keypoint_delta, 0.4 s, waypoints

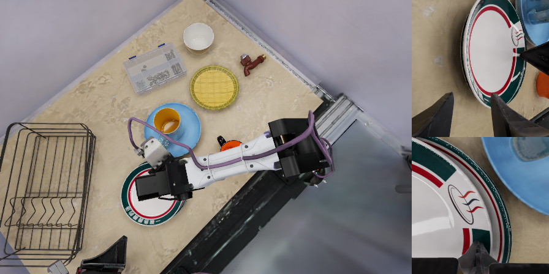R -111 722 55, -33 89 32, 73 2 69, 0. L -242 662 -137, -11 49 87, 49 -73 47, 36. Camera 767, -1 97 24, 100 1 0

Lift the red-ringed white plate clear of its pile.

R501498501503499506503498506 L500500500502497502498503498
